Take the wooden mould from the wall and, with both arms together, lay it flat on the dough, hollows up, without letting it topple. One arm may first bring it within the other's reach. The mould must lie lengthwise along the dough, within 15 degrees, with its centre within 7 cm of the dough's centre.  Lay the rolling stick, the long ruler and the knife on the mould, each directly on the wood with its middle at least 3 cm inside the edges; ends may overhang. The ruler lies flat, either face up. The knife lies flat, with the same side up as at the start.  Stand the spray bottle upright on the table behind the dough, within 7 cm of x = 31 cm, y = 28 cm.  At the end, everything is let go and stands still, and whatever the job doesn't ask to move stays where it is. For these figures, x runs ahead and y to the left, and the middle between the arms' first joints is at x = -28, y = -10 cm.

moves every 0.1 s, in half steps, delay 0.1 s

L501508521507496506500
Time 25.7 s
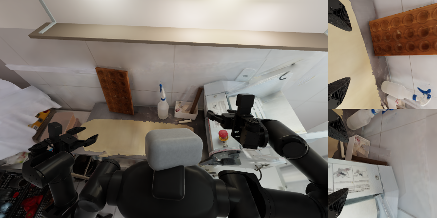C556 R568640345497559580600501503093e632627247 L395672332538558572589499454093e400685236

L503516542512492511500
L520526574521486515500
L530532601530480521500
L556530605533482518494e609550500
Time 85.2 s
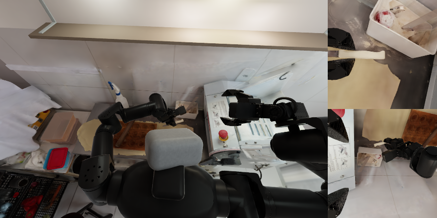C556 R562621337471573561504437578091e631612247 L513722369531590530536518408016e424650327

L379494466500474500490
L377494465500478500490
L376492467500480498490e384480440
L376492467500482498490e384470432
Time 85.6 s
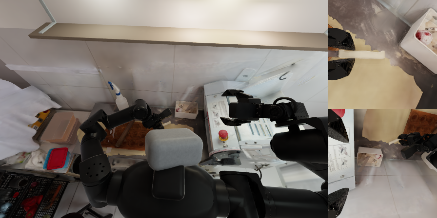C556 R562621337471573561504437578091e631612247 L489720362527590535551518416016e403653316

L372498466502486500490
L375500465500490498490
L394510471500494498490
L411518477
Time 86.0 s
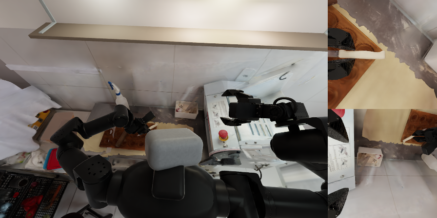C556 R562621337471573561504437578091e631612247 L464720356525589538557518420016e384647301

L453534483
L481544492
L502538492
L499528494
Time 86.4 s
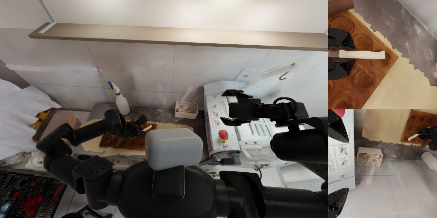C556 R562621337471573561504437578091e631612247 L458727354524589538557518420016e379645294

L500514498498498500518
L501508496498498500518
L502504499498500500514
L502502499498500500506
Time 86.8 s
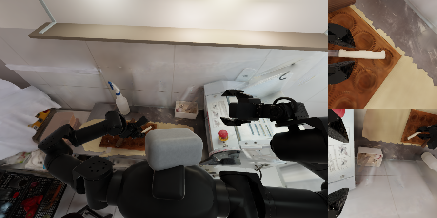C556 R562621337471573561504437578091e631612247 L458728354525589537558518420031e379646294

hold
hold
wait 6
L498476500
L498450500
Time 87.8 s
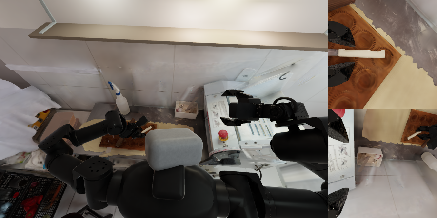C556 R562621337471573561504437578091e631612247 L458728353524590536558516420032e379645294

L502418511
L506402512
L512396519506500499511
L519398523504500501511
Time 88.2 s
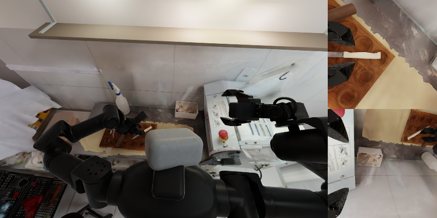C556 R562621337471573561504437578091e631612247 L459710353524590536558516420035e379640297

L514416520502500499515
L510432519505500497510
L500466508502500499506
L501488506
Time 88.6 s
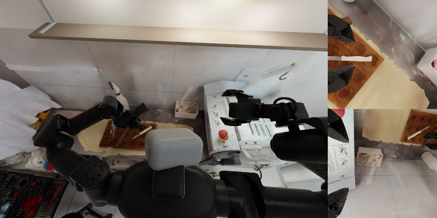C556 R562621337471573561504437578091e631612247 L461697356525590537558517420049e381637301

hold
hold
hold
hold
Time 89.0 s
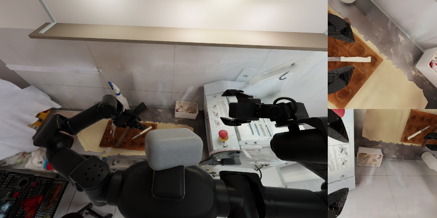C556 R562621337471573561504437578091e631612247 L461697356525590537558517420049e381637301

hold
hold
hold
hold
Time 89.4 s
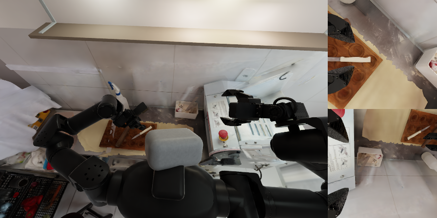C556 R562621337471573561504437578091e631612247 L461697356525589537558517420049e381637301

hold
hold
hold
hold
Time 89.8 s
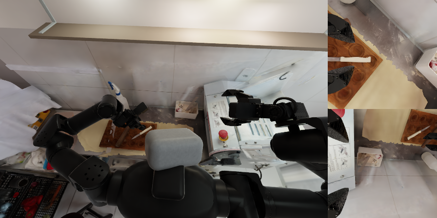C556 R562621337471573561504437578091e631612247 L461697356525589537558517420049e381637301

hold
hold
hold
hold
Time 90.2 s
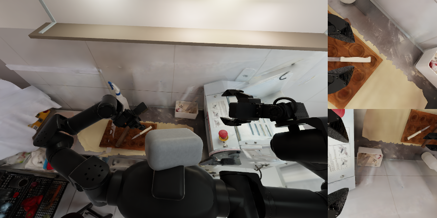C556 R562621337471573561504437578091e631612247 L461697356525589537558517420049e381637301

done
